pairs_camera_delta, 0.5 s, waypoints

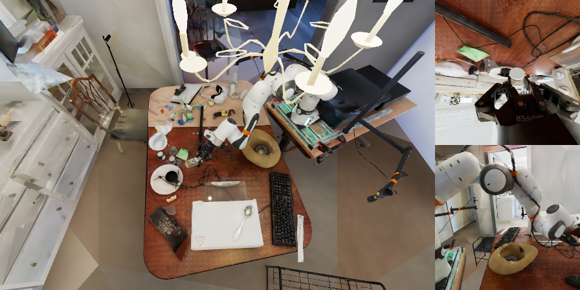R -127 95 1203, -63 69 35, 54 72 -44, 39. Camera 1195, 0 -55 -84

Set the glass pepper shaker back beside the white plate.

position x=-44 y=+11 z=+42 rotation rx=-2.2 ry=-1.2 rz=+1.5 grip=-39
